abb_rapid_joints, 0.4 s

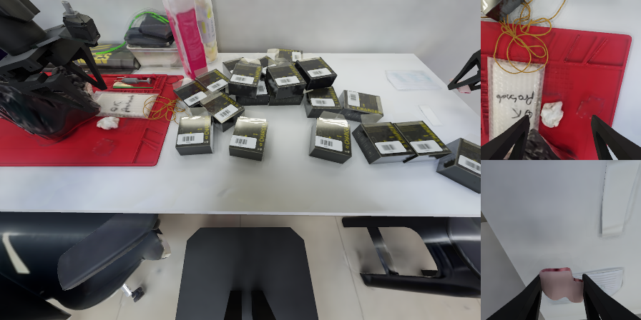R joints -100 72 105 -72 82 7 -74, 573 -546 52, 19 3 -98, 12 99 5, 40. L joints 109 -67 -107 98 95 -56 -77, 480 314 100, 2 -19 -98, -100 -7 -1, 64. Torso joints 140. Base. Camera 220 24 299, 49 0 -87, 0 -100 0
T_ROB_R: MoveAbsJ [-99.8,71.5,105.3,-72.2,81.6,6.9,-74.4], vmax, fine, tool0;
T_ROB_R: g_MoveTo 39.7;
T_ROB_L: MoveAbsJ [109.1,-66.9,-107.3,98.2,95.5,-55.5,-77.2], vmax, fine, tool0;
T_ROB_L: g_MoveTo 63.8;
Set_torso [140.0];
Set_base [0.0,0.0,0.0];

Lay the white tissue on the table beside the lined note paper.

T_ROB_R: MoveAbsJ [-96.9,71.1,106.4,-71.5,82.2,6.7,-70.5], vmax, fine, tool0;
T_ROB_R: g_MoveTo 36.0;
T_ROB_L: MoveAbsJ [110.7,-66.9,-113.4,97.7,89.8,-55.5,-74.4], vmax, fine, tool0;
T_ROB_L: g_MoveTo 64.9;
Set_base [-0.1,0.0,0.0];
